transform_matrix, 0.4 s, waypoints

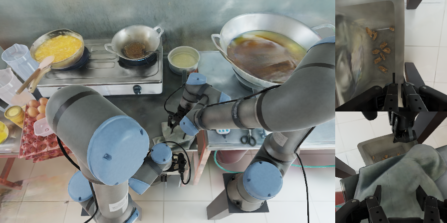R 266 -30 42, -38 26 -89, 34 93 12, 58. L 119 42 -62, 7 0 -100, -100 -1 -7, 5. Camera -166 3 930, 54 2 -84, -1 -100 -3
right matrix: -0.857 0.345 -0.383 0.266 0.258 0.931 0.260 -0.030 0.446 0.124 -0.887 0.042; gripper: 0.058
left matrix: 0.007 -0.997 0.072 0.119 -1.000 -0.007 0.001 0.042 -0.001 -0.072 -0.997 -0.062; gripper: 0.005

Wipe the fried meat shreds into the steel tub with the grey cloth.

right matrix: -0.856 0.337 -0.391 0.260 0.252 0.934 0.253 -0.030 0.451 0.118 -0.885 0.042
left matrix: 0.007 -0.997 0.074 0.120 -1.000 -0.007 0.001 0.043 -0.001 -0.074 -0.997 -0.062; gripper: 0.000
